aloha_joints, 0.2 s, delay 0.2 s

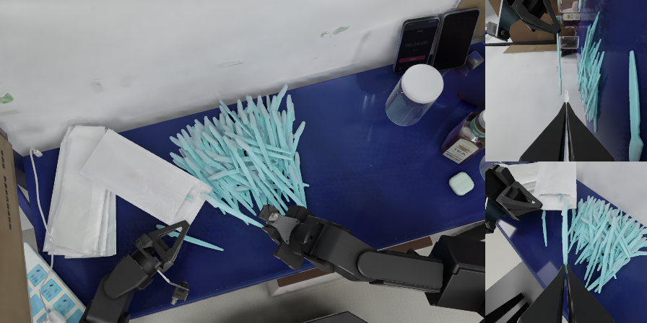R joints -34 32 62 -116 -42 -21 59, 385 -26 115, 45 50 -74, 73 -68 -1, 3. L joints 23 -42 -56 81 -43 24 27, 435 133 89, 49 -87 1, 1 -1 -100, 1. Camera 219 74 1221, 27 -7 -96, -25 -97 0
[0.402, -0.731, -0.982, 1.412, -0.754, 0.421, 0.477, 0.01, -0.588, 0.554, 1.090, -2.016, -0.730, -0.364, 1.031, 0.03]

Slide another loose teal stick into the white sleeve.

[0.402, -0.731, -0.982, 1.413, -0.752, 0.418, 0.479, 0.00, -0.616, 0.490, 1.122, -1.958, -0.701, -0.386, 1.079, 0.00]
